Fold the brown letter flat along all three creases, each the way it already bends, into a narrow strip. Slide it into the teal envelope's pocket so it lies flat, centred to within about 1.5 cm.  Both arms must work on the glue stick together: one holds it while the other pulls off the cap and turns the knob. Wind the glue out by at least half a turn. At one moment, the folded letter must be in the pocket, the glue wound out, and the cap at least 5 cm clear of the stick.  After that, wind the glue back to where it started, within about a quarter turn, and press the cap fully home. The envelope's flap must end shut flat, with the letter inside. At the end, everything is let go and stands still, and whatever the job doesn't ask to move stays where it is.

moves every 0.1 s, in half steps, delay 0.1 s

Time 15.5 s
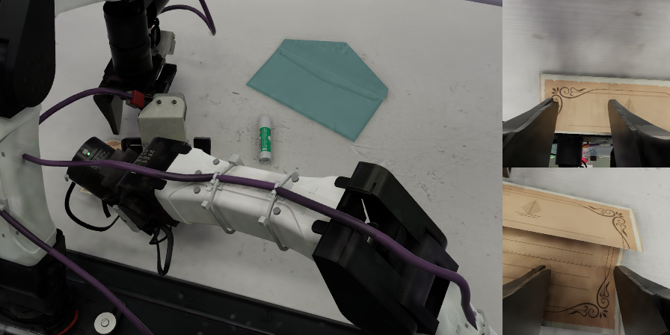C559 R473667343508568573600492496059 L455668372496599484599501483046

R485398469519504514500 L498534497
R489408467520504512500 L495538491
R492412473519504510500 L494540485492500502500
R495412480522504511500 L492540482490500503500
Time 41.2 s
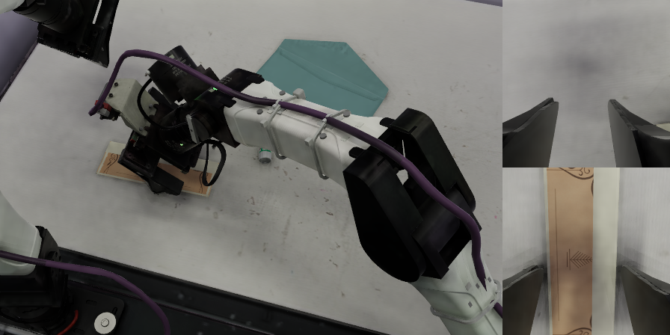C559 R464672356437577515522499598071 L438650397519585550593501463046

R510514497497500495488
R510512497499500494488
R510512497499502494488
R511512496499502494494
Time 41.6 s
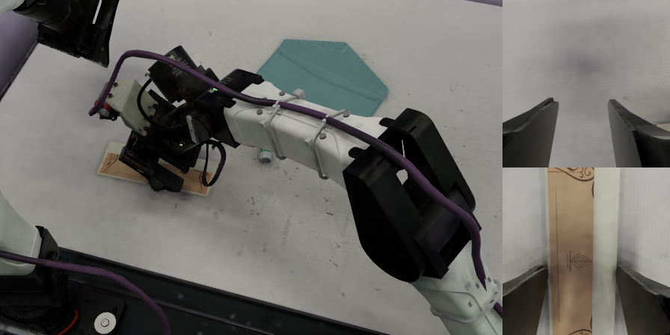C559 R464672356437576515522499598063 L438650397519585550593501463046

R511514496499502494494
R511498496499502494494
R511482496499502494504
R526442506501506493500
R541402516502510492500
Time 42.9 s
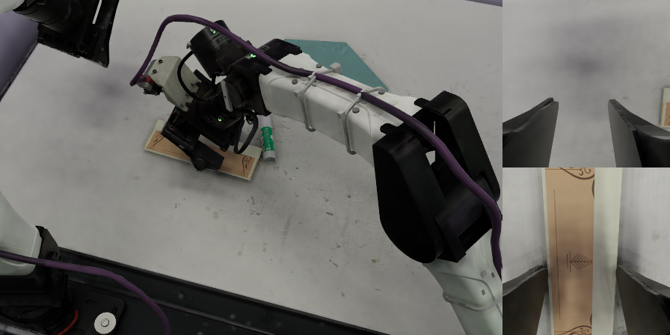C559 R484672367448583519533499594063 L438650397519585550593501463046

R559392563522506511500
R569392569522508511500
R558392562520506512500
R561390564520508512500
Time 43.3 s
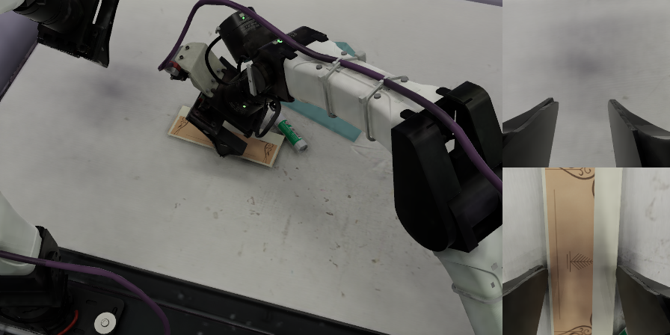C559 R493671374450583523537496593063 L438650397519585550593501463046

R561390564520506512500
R566390568522506511500
R552388560520504512500
R553386566523504512500
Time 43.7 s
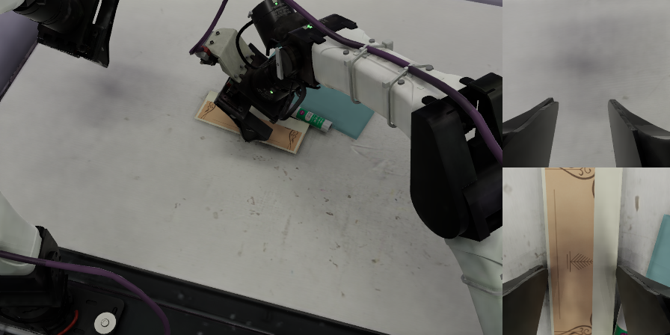C559 R504672381453584527541495591063 L438650397519585550593501463046

R555386570523504512500
R560390574523504512500
R550396564520504512500
R555408565519504510500
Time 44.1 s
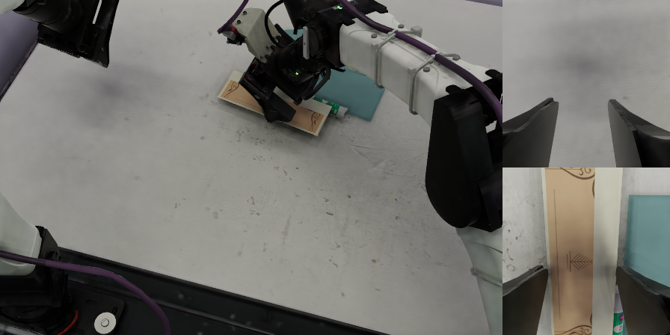C559 R515666390453582534546489588063 L438650397519585550593501463046

R557422560516504507500
R566432564513504507500
R552440551511504508500
R560442554511506508500
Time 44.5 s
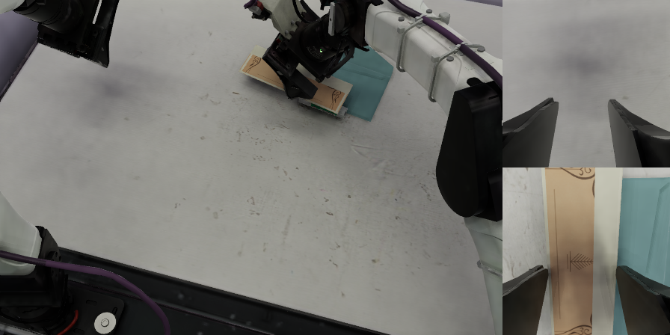C559 R522664398455581538548487586063 L438650397519585550593501463046

R560440549511506508500
R553434553513504507500
R547434547513502507500
R540440539513502507500
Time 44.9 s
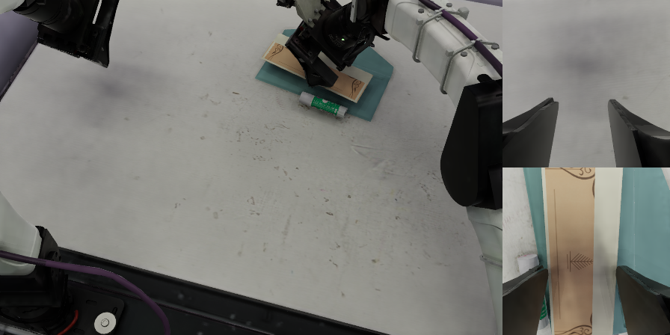C559 R531664405457580541552485584063 L438650397519585550593501463046

R532448528511502508500
R523450524511502508500
R519446526511500508500
R516444528513500507500
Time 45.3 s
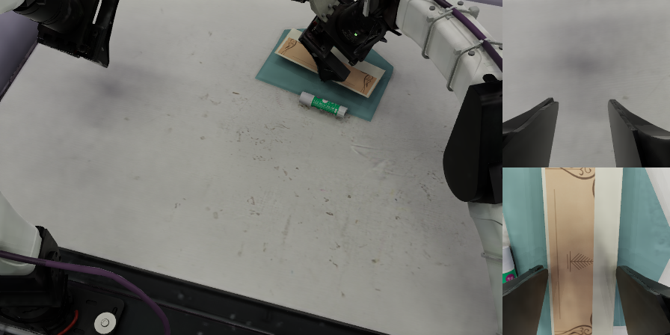C559 R535666407459581542554485583063 L438650397519585550593501463046

R517442530514502508500
R518442524513502507500
R518440524514502508500
R516440525514502508500
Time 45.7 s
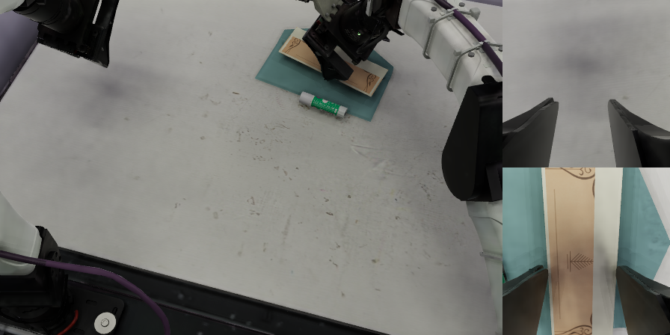C559 R537666408459581542554484583063 L438650397519585550593501463046

R513440523514500508500
R507438521514500508500
R505436520514500508500
R502434520514500508500
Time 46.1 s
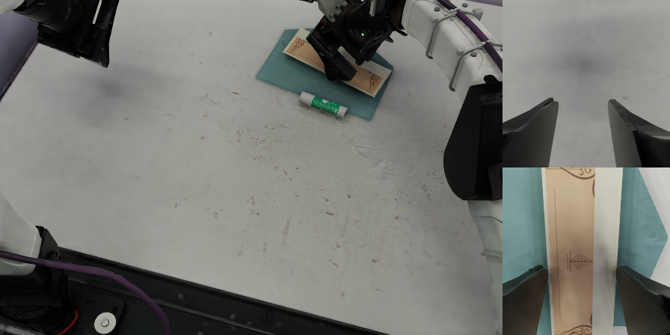C559 R538667409460581542555485582063 L438650397519585550593501463046

R502434520516500507500
R503438517513500507500
R501452511510500506500
R500454509509498504500
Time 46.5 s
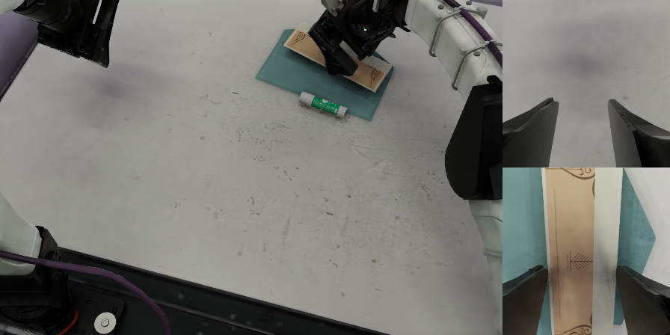C559 R539664411458579545555483581063 L438650397519585550593501463046

R497464504506498503500
R497468502505498502500
R497474499
R499478498
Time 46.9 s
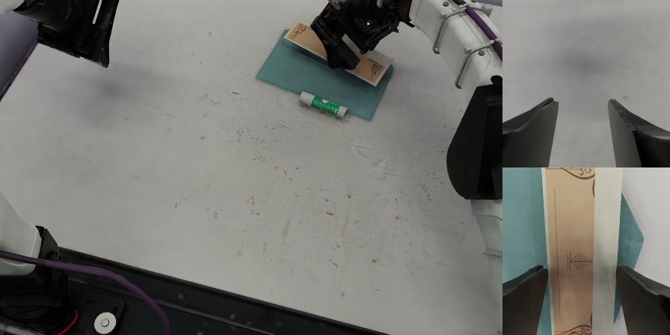C559 R539661411457577546555482582063 L438650397519585550593501463046

R499484498
R499490498
hold
R501506497
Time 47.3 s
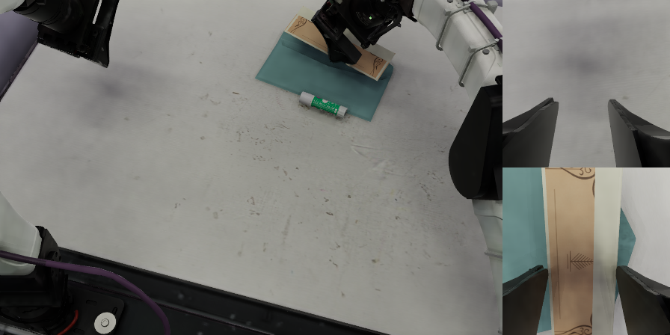C559 R539658411456577547555481581063 L438650397519585550593501463046

R501508497
R500508500
R500506500
R500506500
R500506500
R500506500
R500506500
R500506500
R500506500
R504512516511494491500
R509518532521488484500
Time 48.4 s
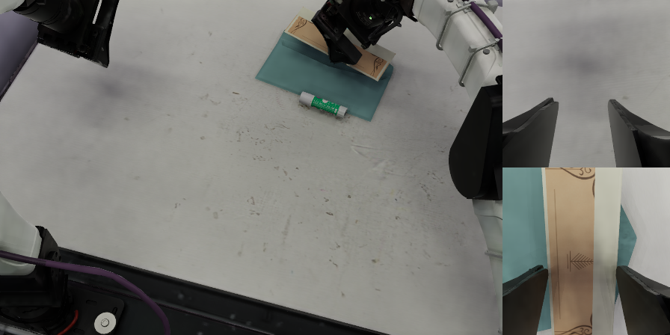C559 R539658411456577547555481582063 L438650397519585550593501463046

R512526542532482475500
R516526548536482471500
R514518541530486476500
R508504539527490483500
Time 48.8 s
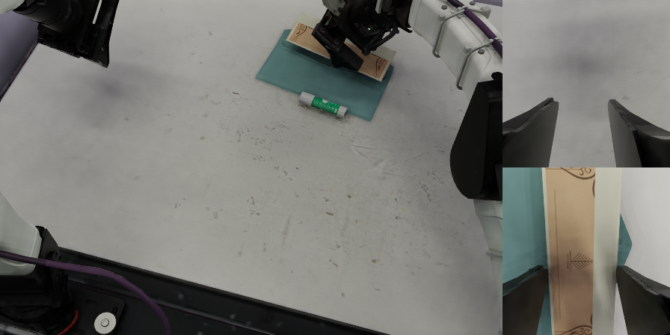C559 R541664416460576552544466583063 L438650397519585550593501463046

R503500535522494490500
R502512524514498492500
R502522515508500493500
R503528510504502495500
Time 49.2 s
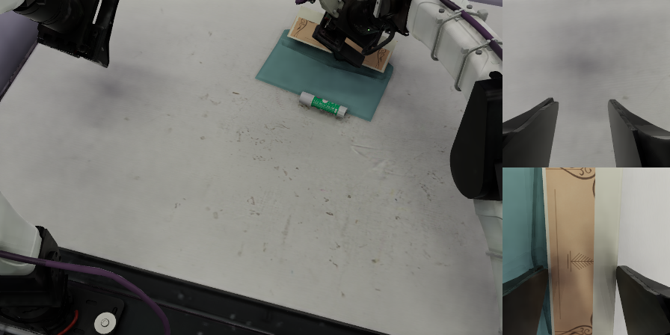C559 R541663419460573556541460582063 L438650397519585550593501463046

R503536505
R501542502
R501542502
R502532503
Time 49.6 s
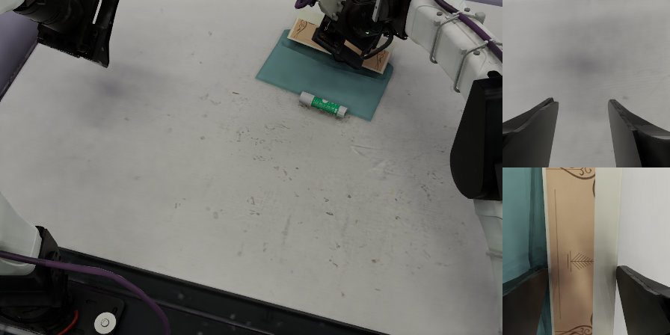C559 R541666419460573556541459582063 L438650397519585550593501463046

R502528503
R502524503
R501524502
R503526501
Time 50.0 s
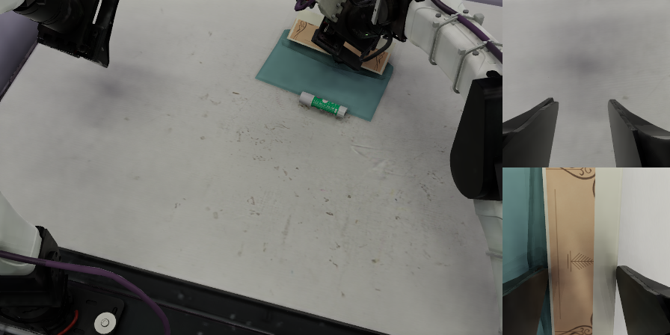C559 R541666420460572557541459581063 L438650397519585550593501463046

R502524499
R500520500
R497514499
R497512499
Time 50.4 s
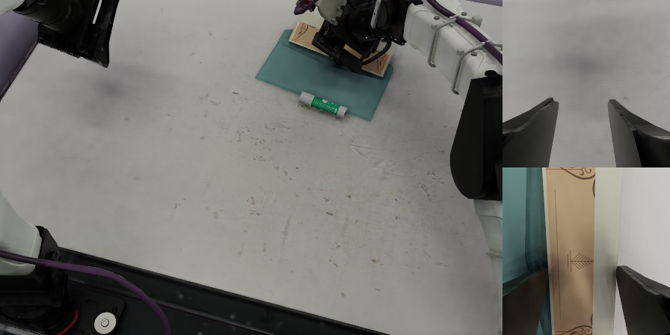C559 R542667420462572558542458580063 L438650397519585550593501463046

R496512497
R495512496
R495512496
R498512497
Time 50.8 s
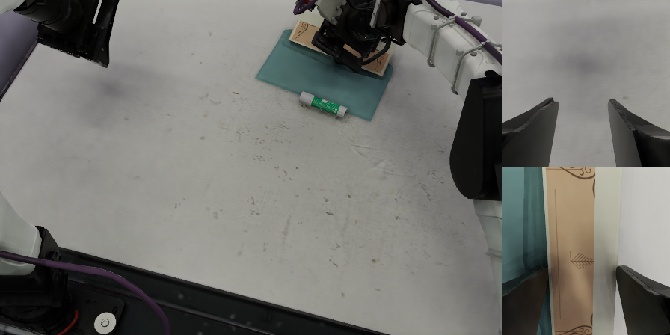C559 R541667420462572558541457580063 L438650397519585550593501463046

R499512498
R501512497
R501510497
R502504499
